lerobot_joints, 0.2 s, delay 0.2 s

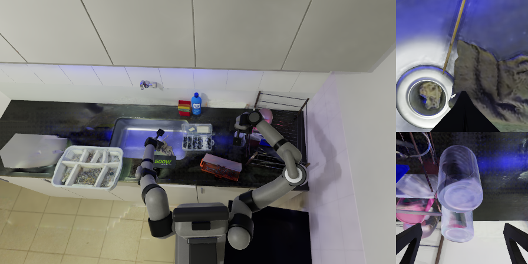R joints 38 138 72 -106 8 -43 -71, 481 -232 226, 25 -17 -95, 26 96 -10, 89. L joints -32 17 -18 -45 -6 38 -39, 559 284 -111, 28 -17 -95, -51 -86 0, 0. Camera -92 -3 1282, 47 0 -88, -4 -100 -2
{"right_j1.pos": 38.0, "right_j2.pos": 137.8, "right_j3.pos": 72.0, "right_j4.pos": -106.3, "right_j5.pos": 7.8, "right_j6.pos": -43.2, "right_j7.pos": -71.0, "right_grip.pos": 99, "left_j1.pos": -32.2, "left_j2.pos": 16.9, "left_j3.pos": -18.2, "left_j4.pos": -45.2, "left_j5.pos": -6.0, "left_j6.pos": 38.4, "left_j7.pos": -39.2, "left_grip.pos": 0}

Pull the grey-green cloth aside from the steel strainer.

{"right_j1.pos": 37.9, "right_j2.pos": 137.8, "right_j3.pos": 72.0, "right_j4.pos": -106.3, "right_j5.pos": 8.0, "right_j6.pos": -43.2, "right_j7.pos": -70.9, "right_grip.pos": 99, "left_j1.pos": -31.5, "left_j2.pos": 17.4, "left_j3.pos": -18.8, "left_j4.pos": -46.0, "left_j5.pos": -4.5, "left_j6.pos": 38.5, "left_j7.pos": -38.1, "left_grip.pos": 0}
